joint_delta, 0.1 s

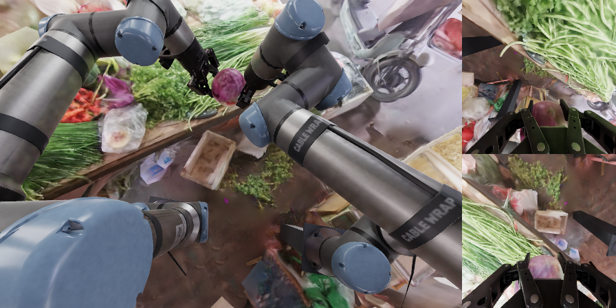R joints -42 -93 -109 -49 100 152, 440 60 227, 7 35 -93, -98 21 0, 59. L joints -79 -88 -107 -85 67 -66, 458 152 233, -8 -41 -91, 98 -20 0, 58. Camera 89 5 766, 27 11 -96, 16 -98 -6

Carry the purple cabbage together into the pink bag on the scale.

R487527475502506490499 L470506493512495471499
